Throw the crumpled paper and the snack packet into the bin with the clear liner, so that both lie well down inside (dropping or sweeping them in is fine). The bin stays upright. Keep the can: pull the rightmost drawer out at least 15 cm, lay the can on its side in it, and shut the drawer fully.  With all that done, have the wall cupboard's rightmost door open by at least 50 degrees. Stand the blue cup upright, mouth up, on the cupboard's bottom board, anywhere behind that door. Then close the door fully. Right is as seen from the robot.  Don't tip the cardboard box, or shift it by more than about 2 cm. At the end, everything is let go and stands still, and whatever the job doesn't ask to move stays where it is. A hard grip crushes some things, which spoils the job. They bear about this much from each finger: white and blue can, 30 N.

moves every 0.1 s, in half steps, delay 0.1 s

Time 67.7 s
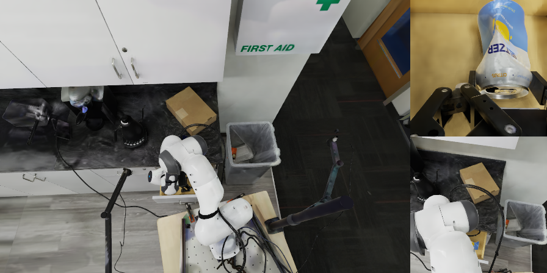C564 R485872340570571506507501400066e481715333

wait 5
R500500500498500499511
R500500500498500499511
R502500501498500499509
hold
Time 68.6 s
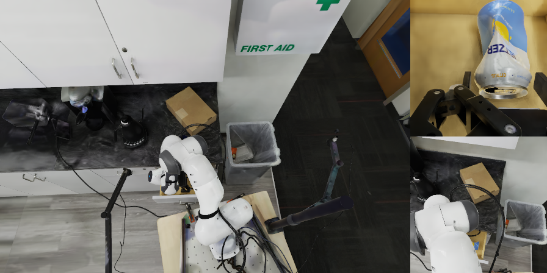C564 R485872340570571506507501400077e481714333

hold
hold
hold
hold
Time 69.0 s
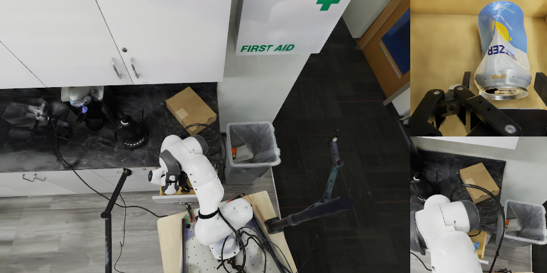C564 R485872340571571505507500400077e482714333

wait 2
R492478502
R487458501
R473420497500498504500
R465388492499498509500
R454366480499500521500
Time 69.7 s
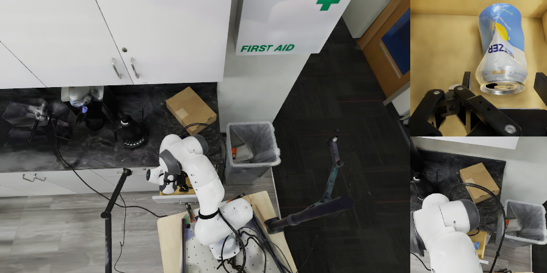C564 R481866340569572505507500400077e483708331

R448354469499502531500
R452370460498502537500
R457390449497502538500
R466424435497502534460
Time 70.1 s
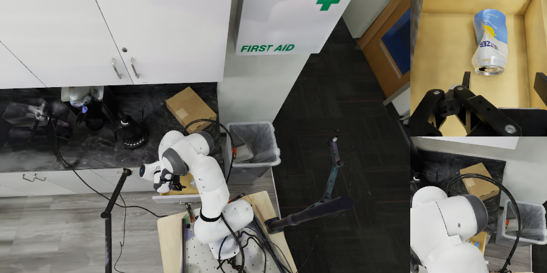C564 R471848336558582503505499400077e490691325

R465448425497502531460
R464474415498500529460
R460490410499502528460
R460498407500504526460
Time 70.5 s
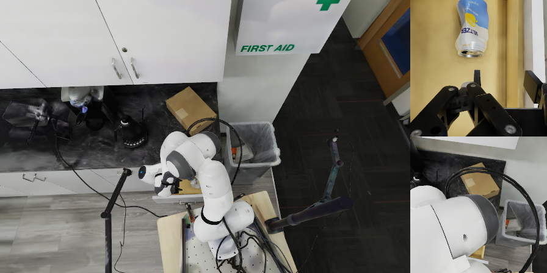C564 R464842323544590500506497400042e494682319

R459502409500506526460
R458508414500504526464
R458512418501504524473
R464534434503502521482
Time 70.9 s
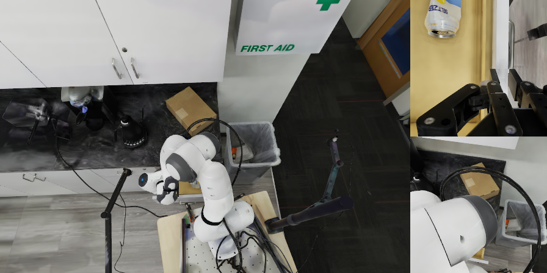C564 R460843312535593497504495400010e493681318

R468554446504502517491
R477576466504502512500
R484594478502502508500
R485580505501502506500
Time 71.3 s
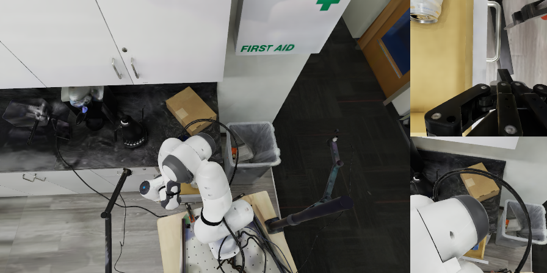C564 R458849305531595499504497400000e490684318

R483560522
R482540543507502504500
R482528555511500505500
R484524573525498502500
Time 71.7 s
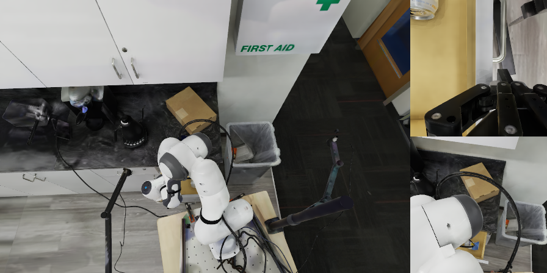C564 R457855309531595499503498400000e486689321

R482526598539500502500
R480526616550500499500
R481526626554500497500
R479528629559500497500
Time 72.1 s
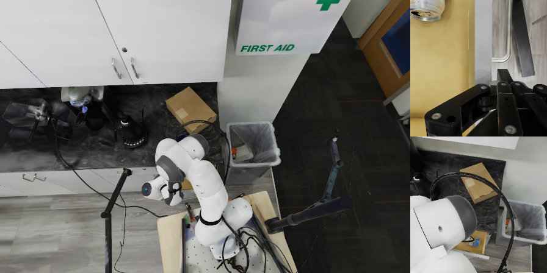C564 R457856319532594514503514401000e482690319

R479530629560500498500
R479536625560500498500
R481538618560500498500
R481542611562500499500e419572471
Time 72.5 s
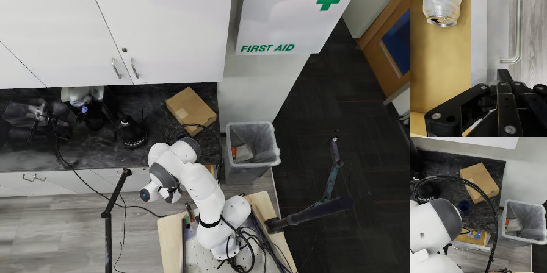C564 R456858334534586539503540408000e474694315

R481546607562500499500e415582469
R480548601562500499500
R478548600562500499500
R479548596557498501500
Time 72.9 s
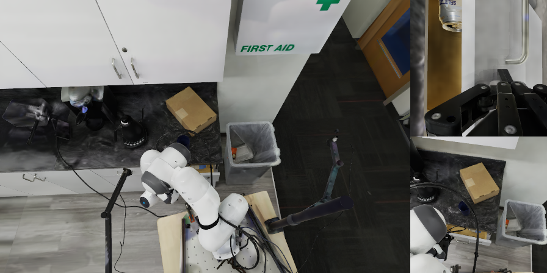C564 R456862346538571560502564423000e465702312

R481546592551498502500
R483538575536496504500
R482530565526494505500
R485522557518494505500
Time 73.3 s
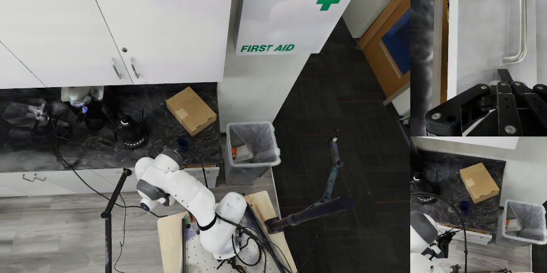C564 R455865354540558571502577436000e459711309

R487516553514494504500
R487514553511492505500
R486514544509492504500
R487514542508492503500
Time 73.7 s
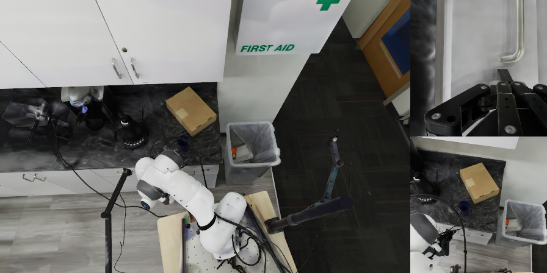C564 R455866359540556573502579438000e458714310

R487514539507492504500
R488512537505492503500
R487512539505492503500
R487514542505492503500
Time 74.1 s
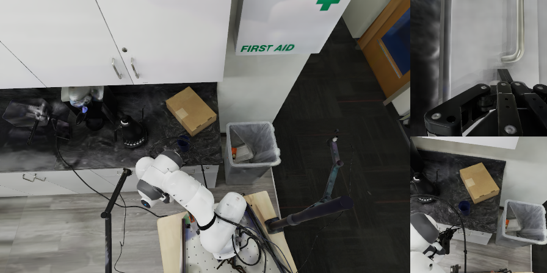C564 R454866361540555573501579439000e458714310

R486514544505492503500
R487514539503492502500
R487514535502492504500
R488514530502492504500
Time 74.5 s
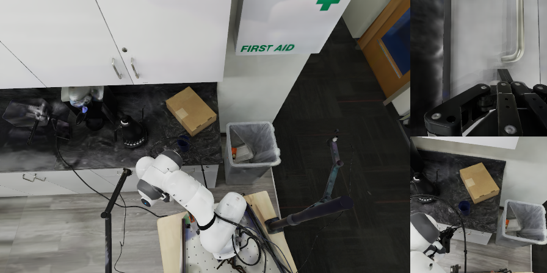C564 R454866363540555574501580440000e458714310

R489514528501492503500
R489514528501492503500
R489514528501492503500
R489514528501492503500
R489514528501492503500
R489514528501492503500
R488490497502494508500
R488466464501498513500
R489450455500506529500
R492436450500514540500
R500432455497520548500
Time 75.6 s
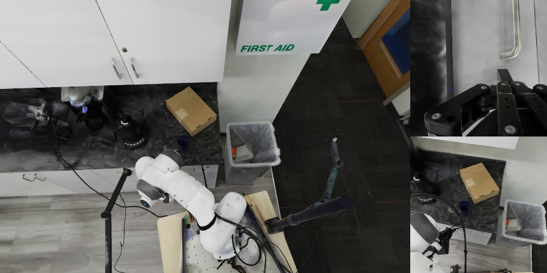C564 R452861358537558572489580441000e461708309

R509432460495524552500
R511434464494524553500
R513434465494524553500
R510432466494524553540
